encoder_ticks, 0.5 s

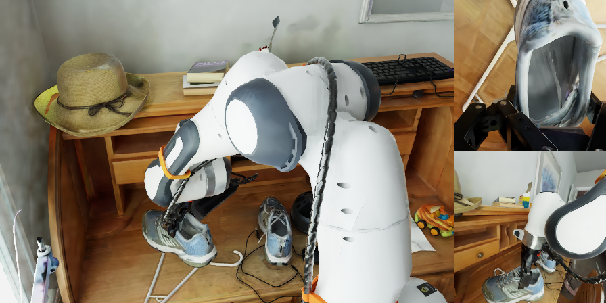R joints 17 19 1 -127 8 156 -28, 562 188 138, 13 12 -98, -62 79 1, 74. Camera -271 269 908, 82 -20 -54, -24 -97 0
2237,2261,2062,600,2142,3823,1729,74

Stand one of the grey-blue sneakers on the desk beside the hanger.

2268,2262,2119,622,2106,3788,1636,34
